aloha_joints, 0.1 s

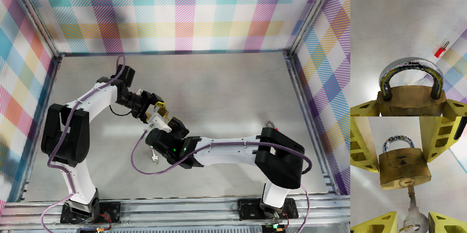R joints 68 101 61 -8 51 -6, 279 28 140, 88 9 -46, 41 -64 65, 23. L joints -17 105 75 -42 50 -58, 332 69 130, -5 -78 -62, 56 -53 63, 47. Camera -174 22 948, 51 -1 -86, -2 -100 0
[-0.301, 1.837, 1.311, -0.735, 0.866, -1.016, 0.51, 1.184, 1.756, 1.059, -0.144, 0.897, -0.100, 0.24]

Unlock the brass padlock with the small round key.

[-0.305, 1.847, 1.325, -0.764, 0.888, -1.010, 0.02, 1.200, 1.744, 1.012, -0.037, 0.917, -0.118, 0.00]
